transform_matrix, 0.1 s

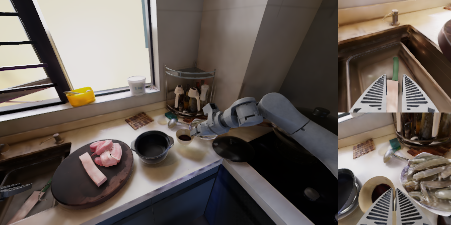R 592 -102 83, 52 37 -77, 33 -92 -22, 6. L 370 668 -20, 68 -1 -73, -2 -100 0, 42. Base. Camera 48 24 582, 83 0 -55, 0 -100 0
right matrix: 0.790 0.328 0.518 0.592 0.136 -0.917 0.374 -0.102 0.598 -0.225 -0.769 0.083; gripper: 0.006
left matrix: 0.735 -0.023 0.678 0.370 -0.018 -1.000 -0.014 0.668 0.678 -0.002 -0.735 -0.020; gripper: 0.042
base: 0.000 0.000 0.000

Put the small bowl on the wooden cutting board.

right matrix: 0.784 0.363 0.504 0.589 0.161 -0.903 0.399 -0.095 0.599 -0.232 -0.766 0.099; gripper: 0.000
left gripper: 0.044
